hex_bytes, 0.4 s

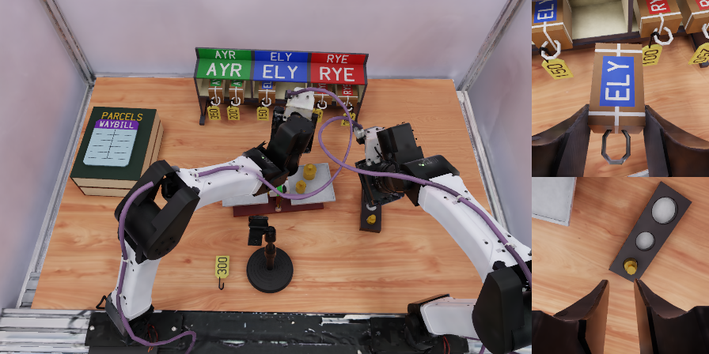R 238 836 439, -17 87 46, 94 0 35, 25. L 66 811 613, 18 31 93, 98 3 -20, 44. Camera 965, 0 86 50, 100 0 0

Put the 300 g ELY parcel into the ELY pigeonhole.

804800801800800800B6A8188628AD7C480A804A9B
